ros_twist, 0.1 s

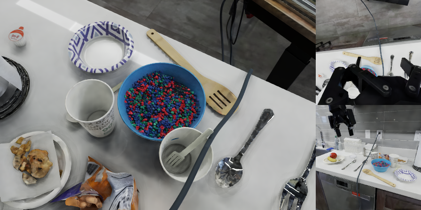R 363 -38 322, 11 -12 -99, -11 99 -13, 89. Camera 853 121 559, -30 -34 -89, -75 66 -1

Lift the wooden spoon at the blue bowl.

twist: {linear: {x: 0.090, y: -0.060, z: -0.078}, angular: {x: 0.06, y: 0.00, z: -0.65}}
gripper: {position: 0.084}
